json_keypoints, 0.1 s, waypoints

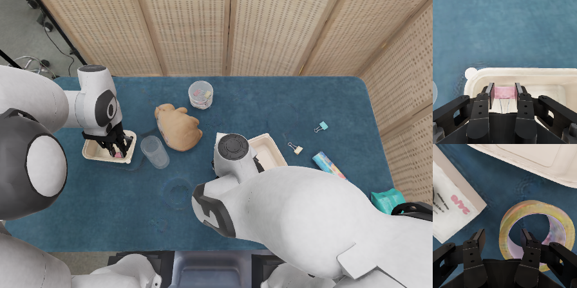R 327 -39 49, 0 -1 -100, -67 -74 0, 49. L 404 364 51, -42 5 -91, 6 100 3, 28. Camera 139 -8 856, 37 2 -93, 5 -100 0
{"right": {"points": [326.6, -37.9, 168.9, 350.3, -13.3, 48.7, 303.6, -64.6, 49.1]}, "left": {"points": [455.0, 357.7, 159.6, 405.9, 388.3, 51.7, 402.9, 340.1, 50.2]}}

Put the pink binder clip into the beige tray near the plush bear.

{"right": {"points": [329.1, -36.3, 168.3, 352.4, -11.4, 48.1, 305.7, -62.8, 48.5]}, "left": {"points": [462.2, 362.1, 148.3, 414.0, 398.9, 40.5, 410.2, 338.6, 38.5]}}
